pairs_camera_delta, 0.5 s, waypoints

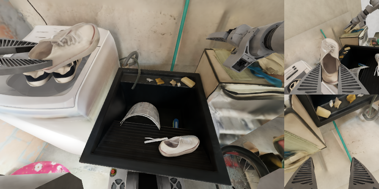R 345 -219 500, 9 -35 93, -88 -46 -9, 119. L -278 -109 317, 64 -27 72, 56 81 -20, 50. Base. Head 0 51. Camera 546, -1 -64 -77

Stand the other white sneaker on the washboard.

R: position x=+0 y=+0 z=+0 | L: position x=+105 y=+61 z=+105 rotation rx=-17.9 ry=+8.9 rz=+0.7 grip=-41 | base forward=+0 left=+0 turn_left=+0.0 | head pan=+0.0 tilt=-0.1
